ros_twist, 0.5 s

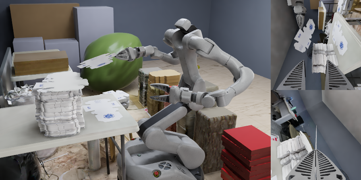R 444 -121 376, 89 46 5, 18 -44 88, 0. L 338 263 239, 72 -70 0, 0 0 -100, 69. Camera 965 1687 814, -32 -88 -34, -94 34 0

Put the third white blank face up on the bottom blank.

right_twist: {linear: {x: -0.123, y: -0.055, z: -0.026}, angular: {x: 1.17, y: 0.61, z: 0.06}}
right_gripper: {position: 0.000}
left_twist: {linear: {x: 0.000, y: 0.001, z: 0.000}, angular: {x: 0.00, y: 0.00, z: 0.00}}
left_gripper: {position: 0.070}
